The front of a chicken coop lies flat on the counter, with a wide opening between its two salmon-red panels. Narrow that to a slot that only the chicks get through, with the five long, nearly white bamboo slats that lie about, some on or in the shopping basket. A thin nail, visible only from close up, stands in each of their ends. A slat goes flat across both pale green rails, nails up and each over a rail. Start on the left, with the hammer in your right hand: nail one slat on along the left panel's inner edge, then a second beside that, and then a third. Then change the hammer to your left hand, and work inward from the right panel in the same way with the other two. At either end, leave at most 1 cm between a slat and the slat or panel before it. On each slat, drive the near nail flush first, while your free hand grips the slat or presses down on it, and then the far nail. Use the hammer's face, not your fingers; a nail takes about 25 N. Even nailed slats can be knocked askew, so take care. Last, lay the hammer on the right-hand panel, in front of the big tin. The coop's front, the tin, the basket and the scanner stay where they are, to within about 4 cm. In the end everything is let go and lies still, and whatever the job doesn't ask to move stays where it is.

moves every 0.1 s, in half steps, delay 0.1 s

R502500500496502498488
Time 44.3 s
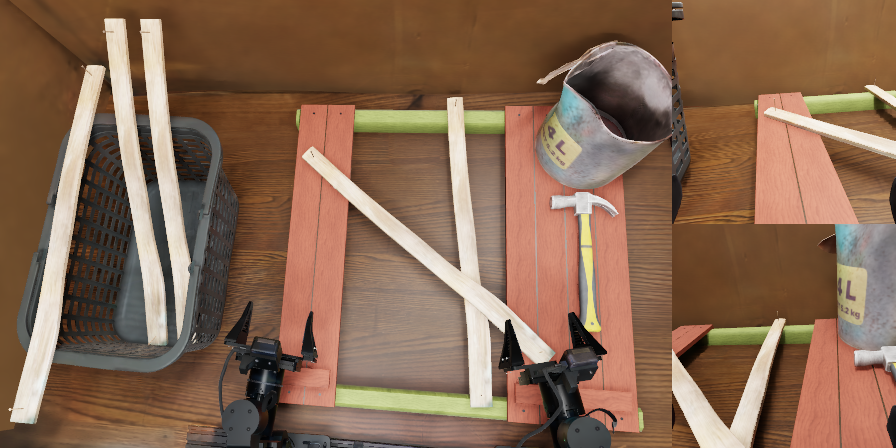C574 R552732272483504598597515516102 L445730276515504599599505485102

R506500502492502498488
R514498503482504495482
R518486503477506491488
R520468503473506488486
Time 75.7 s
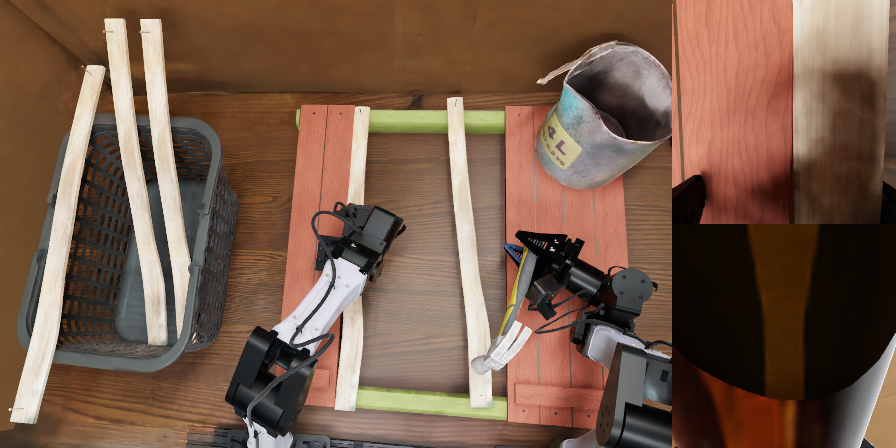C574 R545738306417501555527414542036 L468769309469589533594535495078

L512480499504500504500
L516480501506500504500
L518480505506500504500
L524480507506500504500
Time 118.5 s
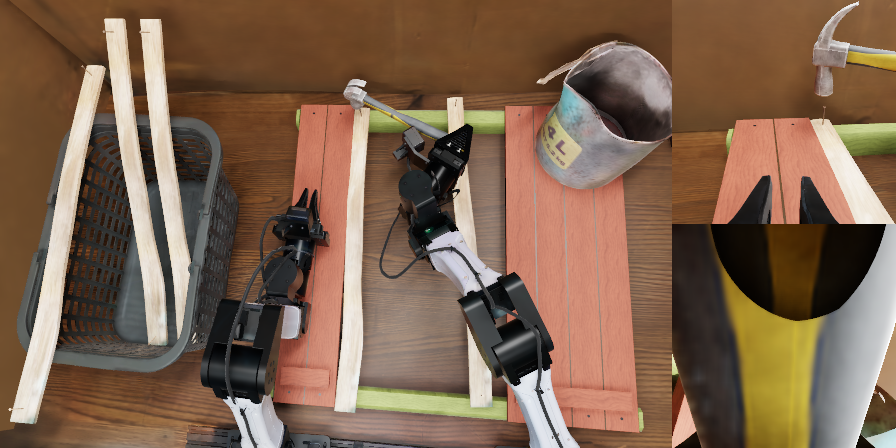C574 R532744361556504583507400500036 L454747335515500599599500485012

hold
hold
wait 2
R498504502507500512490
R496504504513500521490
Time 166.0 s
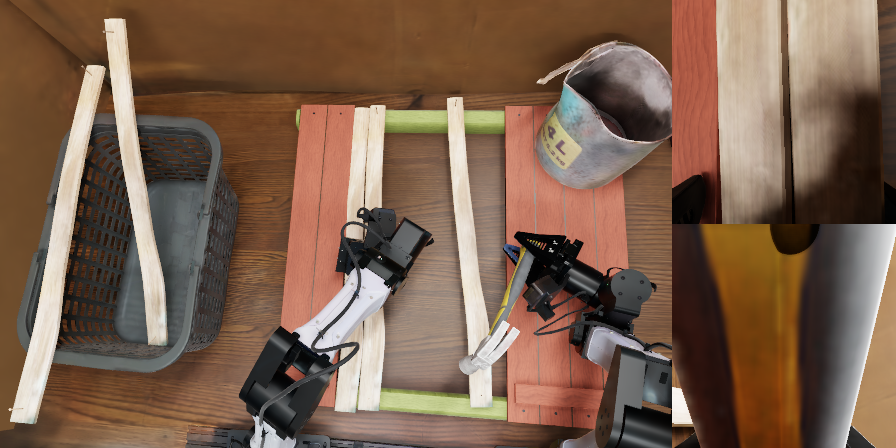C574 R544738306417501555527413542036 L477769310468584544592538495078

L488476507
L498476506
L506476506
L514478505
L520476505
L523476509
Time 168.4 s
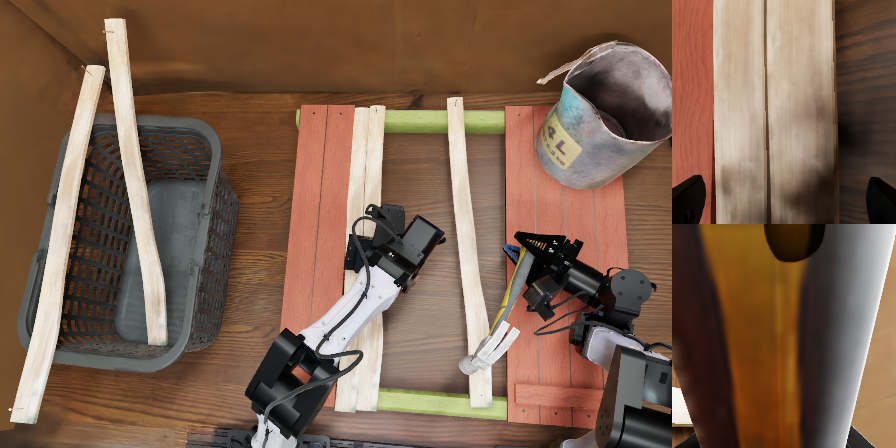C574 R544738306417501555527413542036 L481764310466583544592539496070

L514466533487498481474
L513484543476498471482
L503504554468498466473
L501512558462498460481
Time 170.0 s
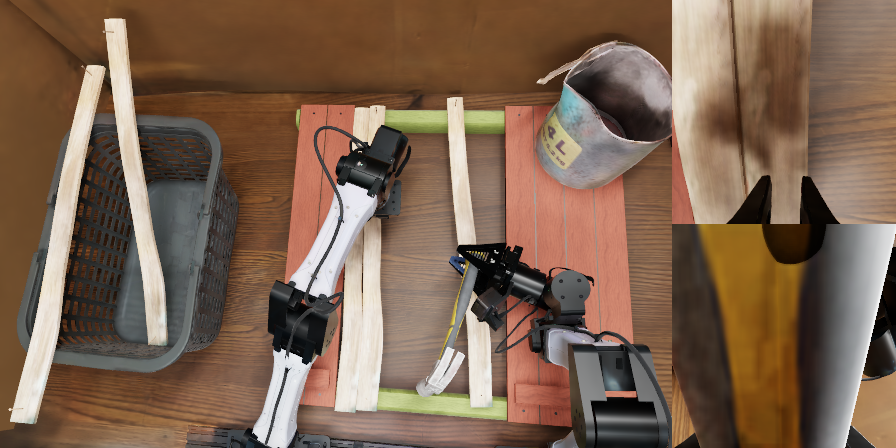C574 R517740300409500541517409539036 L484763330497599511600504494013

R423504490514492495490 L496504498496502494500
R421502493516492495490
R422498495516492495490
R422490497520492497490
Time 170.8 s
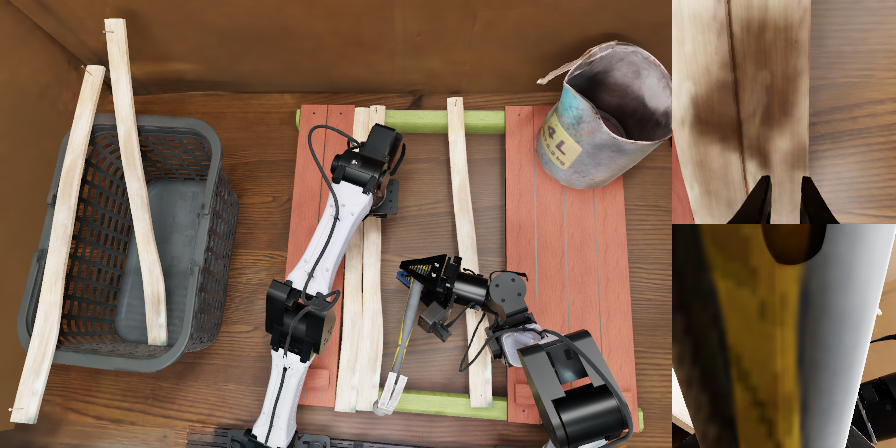C574 R494745295405503531508406533036 L484763330500600509600501493013

R458482506516496499490
R462480506518496501490
R466480506516496501490
R468480506516494501490
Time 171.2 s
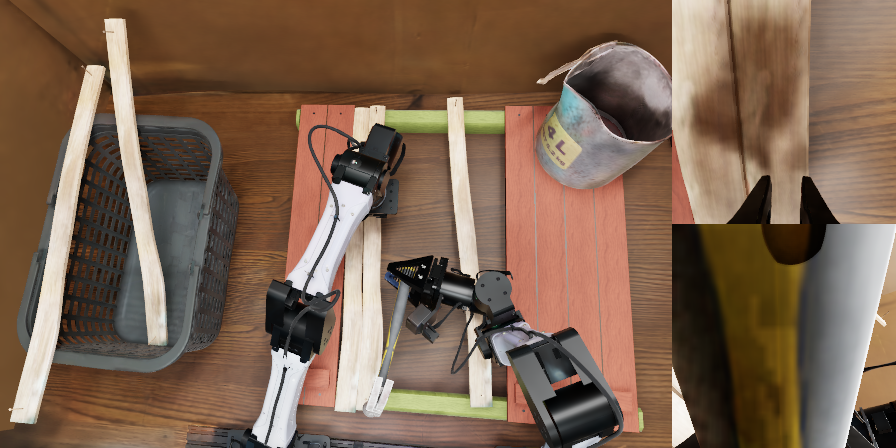C574 R490746294405504530505405531036 L484763330500600509600501493013

R472476506516494501490
R470478504522494499490
R470478504530494498490
R472476504530494498490
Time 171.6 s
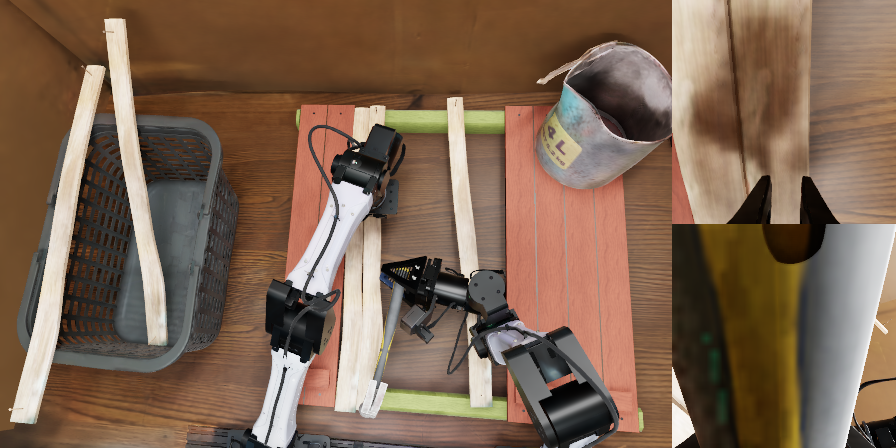C574 R487746294404505529503403526036 L484763330500600509600501493013

R478476505528496498490
R482474507528496500490
R484474507522496501490
R484474507516496503490
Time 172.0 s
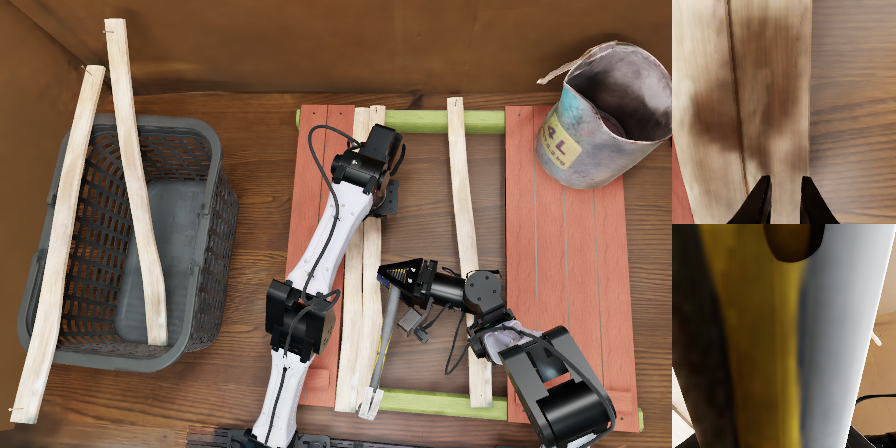C574 R486746294404505528500401517036 L484763330500600509600501493013

R484474505514496503490
R484474505512496503490
R484474505510496503490
R488478505508498504490
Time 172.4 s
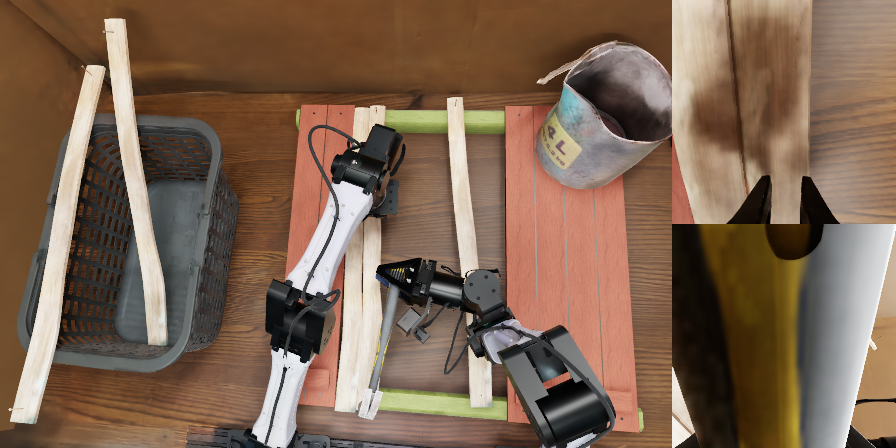C574 R485745294404504528500401513036 L484763330500600509600501493013

R494486500
R496490500
R498492500
R498494502
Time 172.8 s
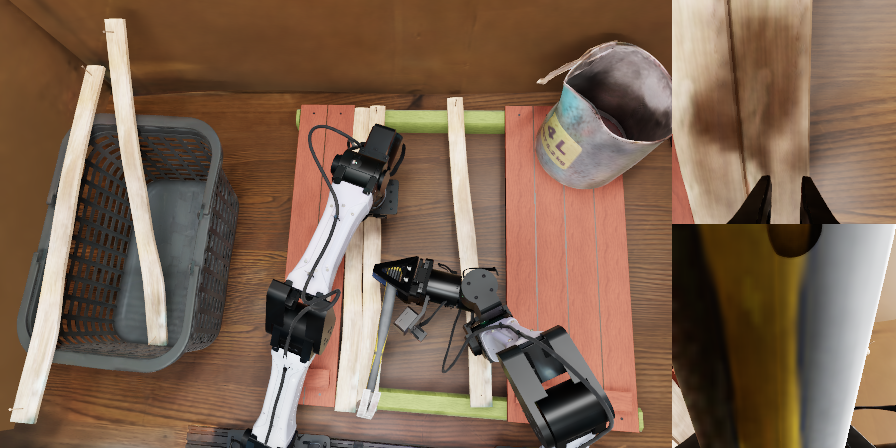C574 R484744295404503527501401512036 L484763330500600509600501493013

R500494500
R500496500
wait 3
L500508500
L500516500
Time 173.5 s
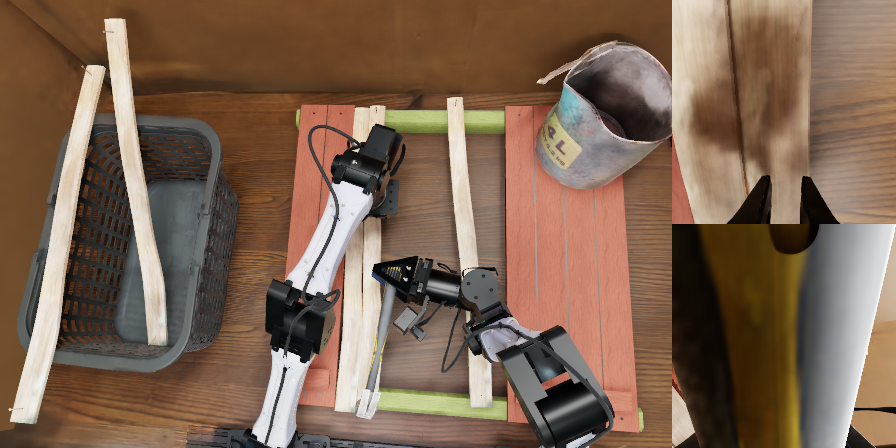C574 R484743295404502527501401511036 L484764329499600508600501493013

L502518502
L504514506
L502508506
L500514506
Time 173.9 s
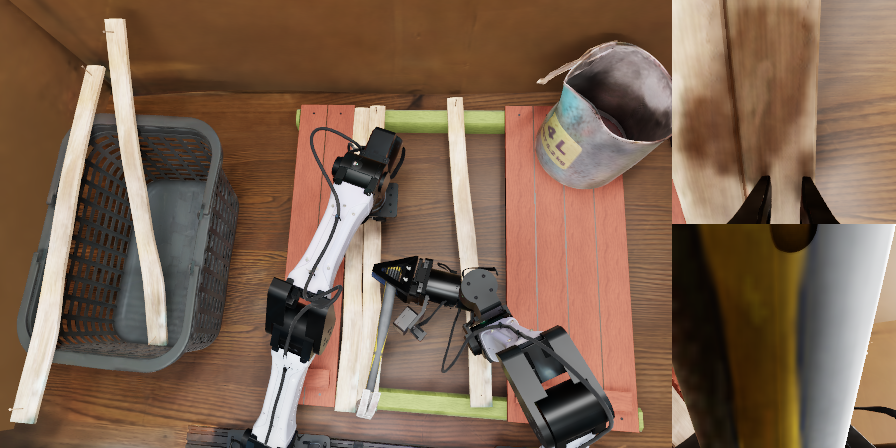C574 R484743295404502527501401511036 L484766329499600507600501493013

L498518506
L496522506
L496522506
L496522506
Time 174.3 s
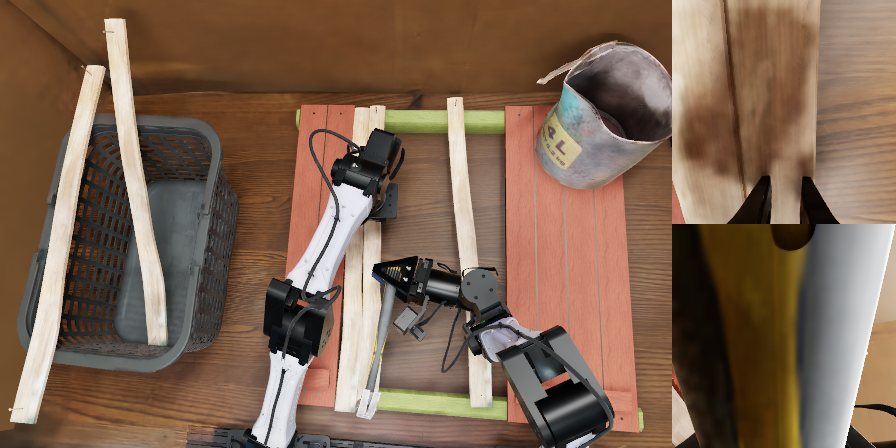C574 R484743295404502527501401511036 L484766329500600508600501493013

L498522506
L498522506
L496522506
L498522506
L498522506
L498522506
R500500502488500503490 L496522506
R500500506476500505490 L496522506
R500500506443500515490 L498522506
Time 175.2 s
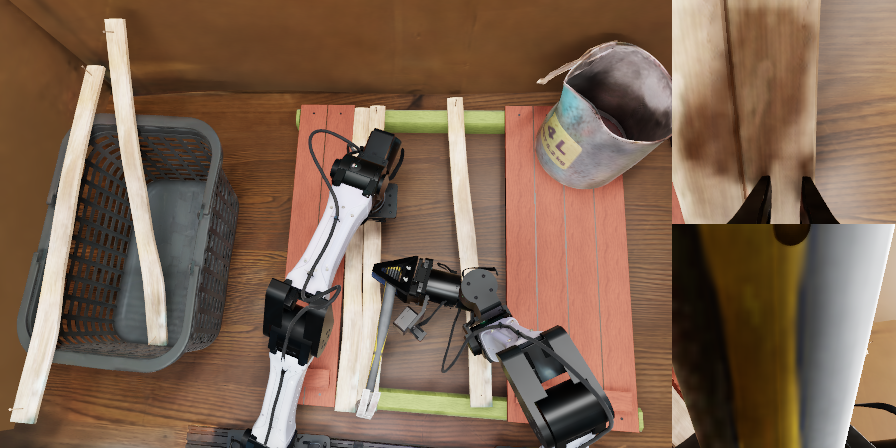C574 R484743295404502527502401515036 L484766329500600508600501493013

R500500506415500523490 L498522506
R500500506474500506490 L496522506
R500500506545500487490 L496520506
R500500506608500470490 L498522506
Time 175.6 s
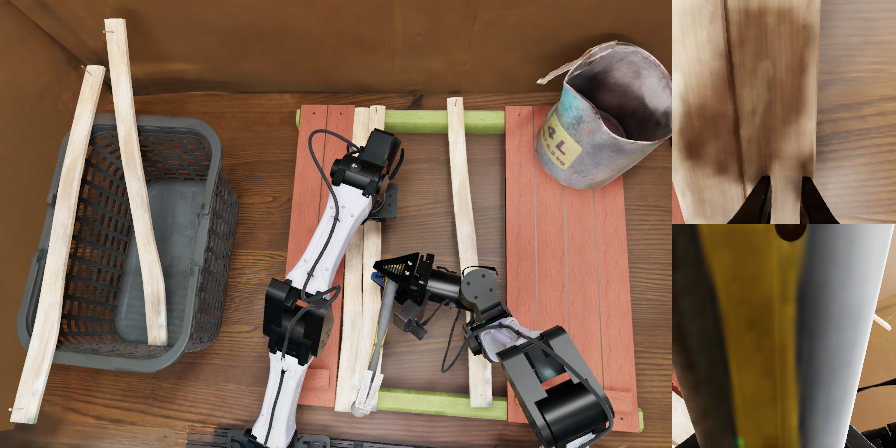C574 R484744294404502527507406533036 L484766329500600508600501493013

R500500506644498461490 L498522506
R500500506567500482490 L496522506
R500500506480500505490 L496522506
R500502508421500521490 L498522506
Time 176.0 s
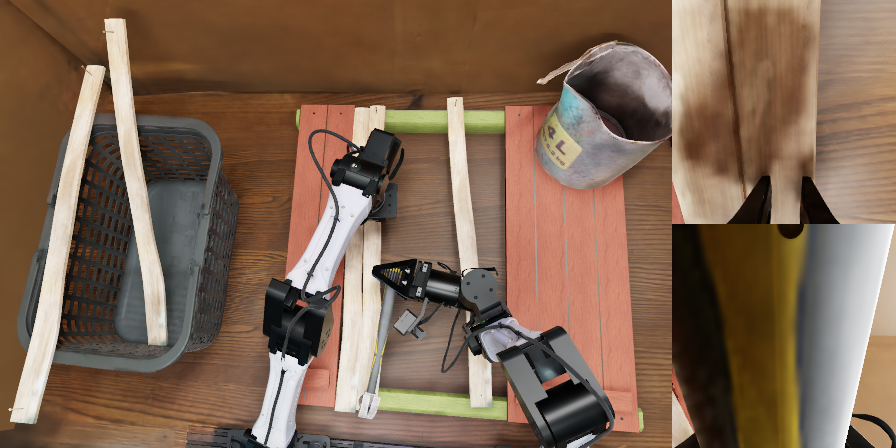C574 R484743295404502527497400499036 L484766329500600508600501493013

R500502508378502533490 L496522506
R500502508445500515490 L498522506
R500504508526500492490 L498522506
R500504508601500472490 L498522506
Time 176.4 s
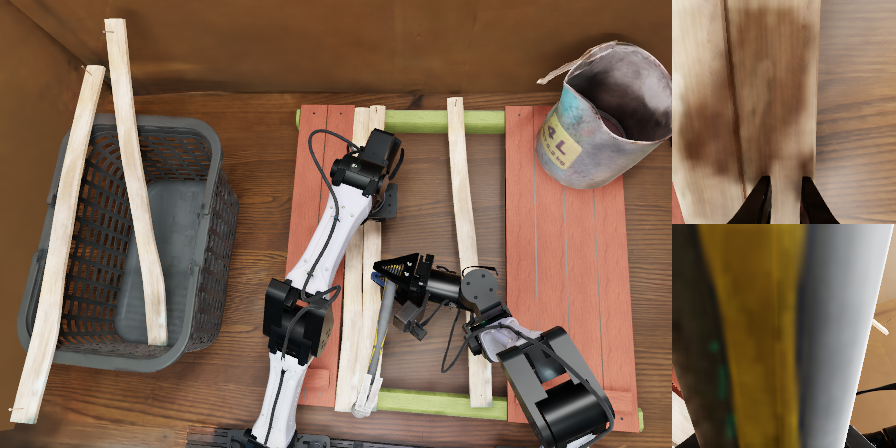C574 R484743294404502527507405532036 L484766329500600508600501493013

R500506508638500462490 L498522506
R500506508563500482490 L498522506
R500506508478500505490 L496522506
R500506508419502521490 L498522506
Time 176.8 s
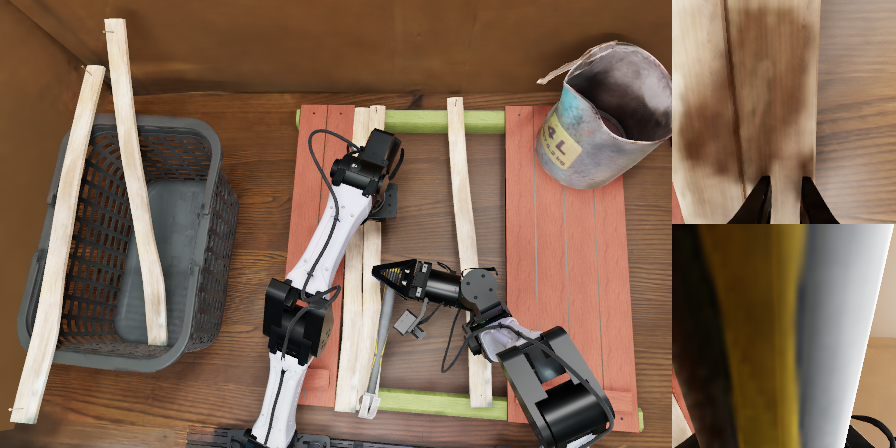C574 R484743294404502527497400498036 L484766329500600508600501493013

R500506508378502533490 L498522506
R500506508445502513490 L498522506
R500508508526500492490 L498522506
R500512508597500472490 L498522506
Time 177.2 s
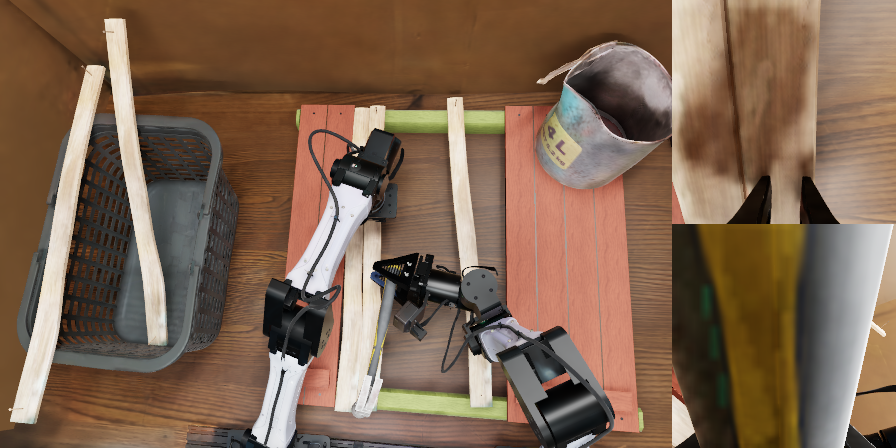C574 R484743294404502527507405530036 L484766329500600508600501493013

R500512508636500462490 L498522506
R500512506561500480490 L498522506
R500512506476500503490 L496522506
R502512508417500521490 L498522506
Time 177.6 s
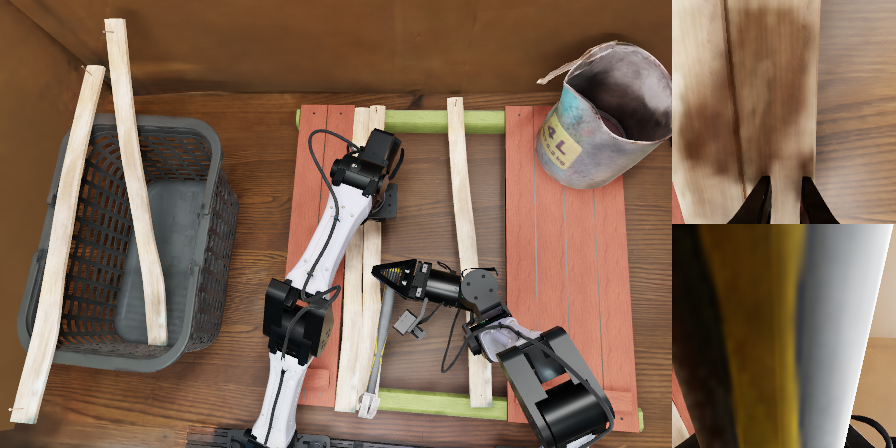C574 R484743295404501527498400497036 L484766329500600508600501493013

R502512508374500531490 L496522506
R500514508443500513490 L498522506
R500514508523500491490 L498522506
R502516508597500472490 L496522506
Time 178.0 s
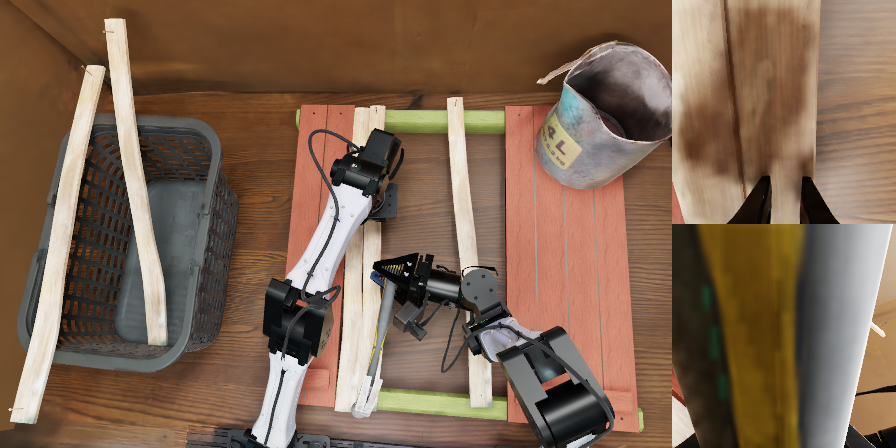C574 R484743294404501527507405530036 L484766329500600508600501493013

R502516508636500462490 L498522506
R502516508559500481490 L496522506
R502518508474500504490 L498522506
R502518508413502521490 L498522506
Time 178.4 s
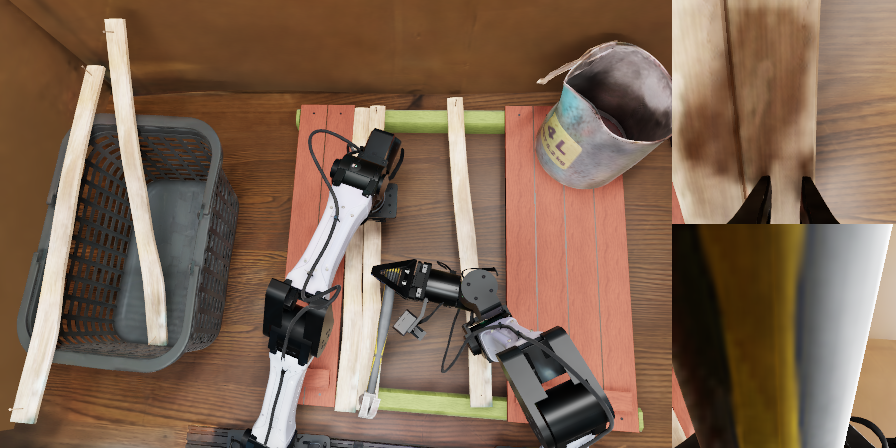C574 R484742294404501527498400496036 L484766329500600508600501493013

R502518508372502532490 L496522506
R502520508441502514490 L498522506
R502522508521500491490 L498522506
R502522508594500470490 L496522506
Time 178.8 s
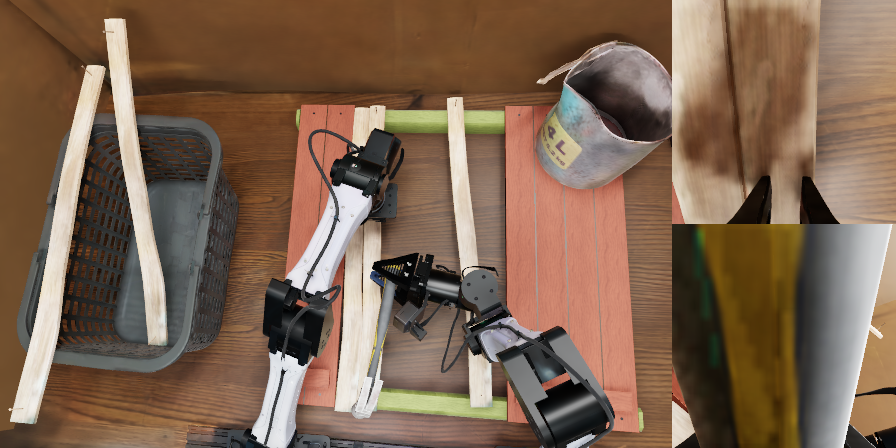C574 R484742294404500527508405529036 L484766329500600508600501493013

R502524508634502460490 L498522506
R502524508559500481490 L498522506
R502524508474500504490 L498522506
R502524508411500519490 L498522506
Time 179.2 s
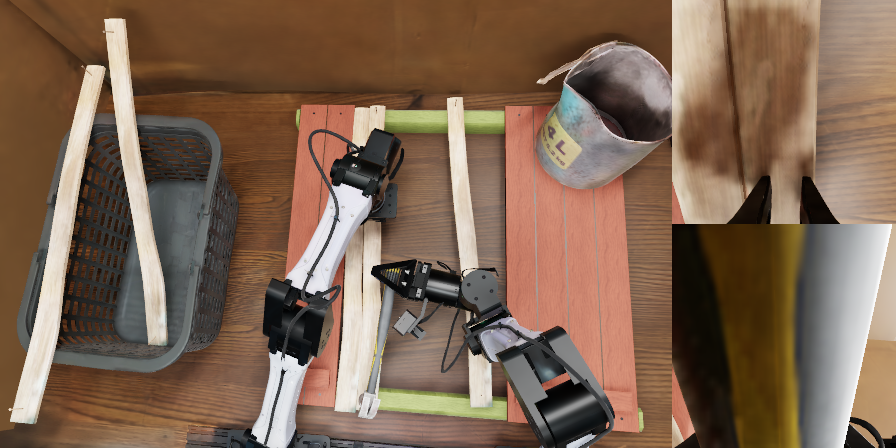C574 R484742294404500527498400495036 L484766329500600508600501493013

R502524508370502532490 L496522506
R502520508439502512490 L498522506
R502522508521502491490 L498522506
R502522508594500470490 L498522506
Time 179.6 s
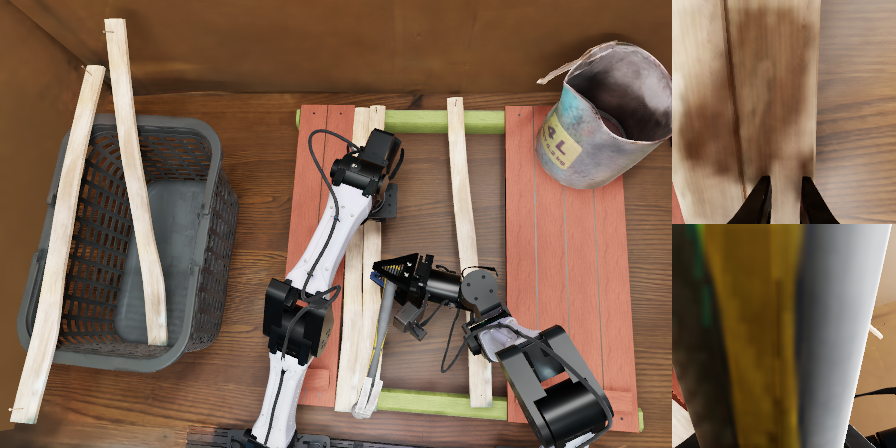C574 R484742294404501527507405529036 L484766329500600508600501493013

R502522508632500460490 L498522506
R502522508559502481490 L498522506
R502522508474502504490 L498522506
R502522508411500519490 L496522506
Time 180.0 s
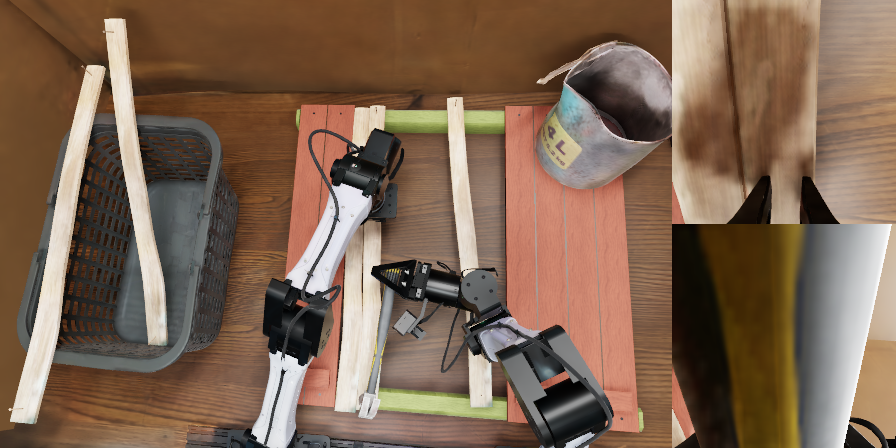C574 R484742294404501526498400495036 L484766329500600508600501493013

R502524506370500532490 L496522506
R502522508439502512490 L498522506
R502524508519502491490 L498522506
R502524508594502470490 L496522506
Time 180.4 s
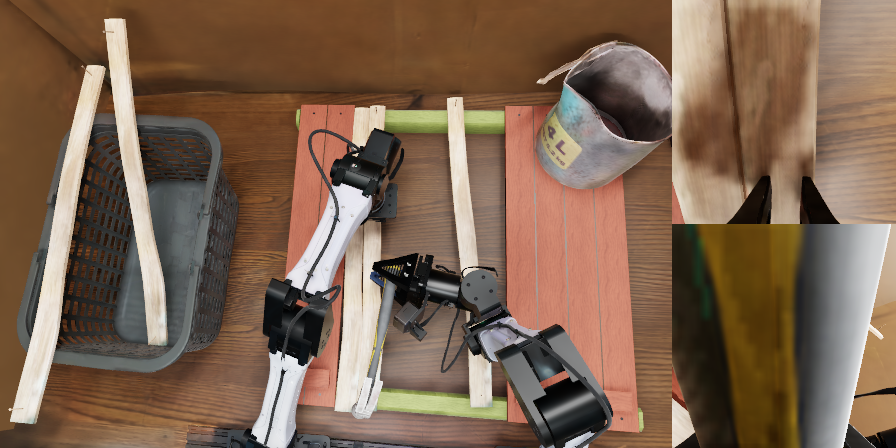C574 R484743294404501526507405529036 L484766329500600508600501493013

R502524508632502460490 L496522506
R502524508559500481490 L498522506
R502524506474500504490 L498522506
R502524508411500519490 L496522506
